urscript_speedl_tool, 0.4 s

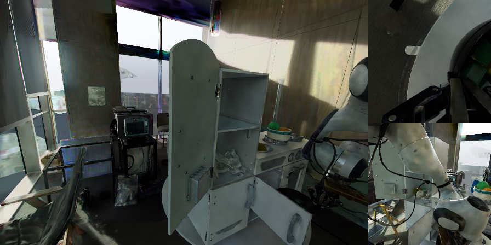R 634 525 584, -17 98 10, -86 -20 47, 3. Camera 759, 1 23 97, 100 -3 0

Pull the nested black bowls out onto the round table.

speedl(in_tool([-0.048, -0.060, 0.082, 0.01, -0.03, 0.23]), a=5)
rq_move(255)
